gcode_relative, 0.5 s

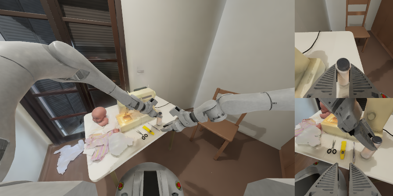R 310 -101 116, 39 51 -76, 80 -60 1, 33. L 463 -94 108, 41 -62 -67, -83 -55 0, 37. Base. Camera -125 24 592, 89 -1 -46, -1 -100 0

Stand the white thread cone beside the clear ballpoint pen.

T1 G91 G1 X0.0 Y0.0 Z0.0 A0.0 B0.0 C0.0 S35.3
T2 G91 G1 X1.9 Y1.0 Z-5.3 A-0.3 B0.1 C0.3 S0.0
